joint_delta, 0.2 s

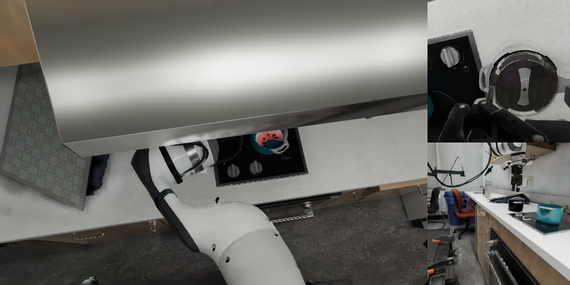R joints 7 21 10 -97 -4 118 30, 629 176 134, -1 0 -100, 20 98 0, 88. Camera 333 131 1084, 31 -4 -95, -15 -99 -1

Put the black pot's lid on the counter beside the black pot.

R498530497515495515503500
